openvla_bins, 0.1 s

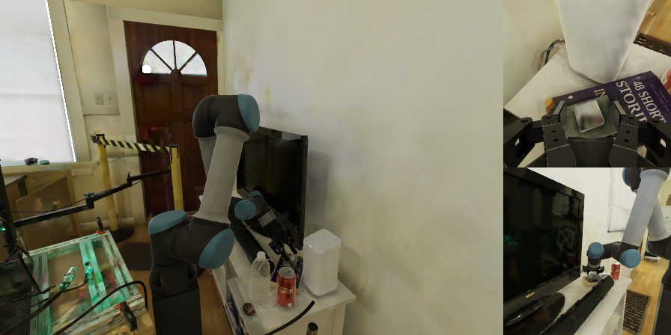R 164 363 999, 55 80 -23, -61 20 -76, 52. Camera 676, 0 -97 -25

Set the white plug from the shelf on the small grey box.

126 120 128 128 128 128 157
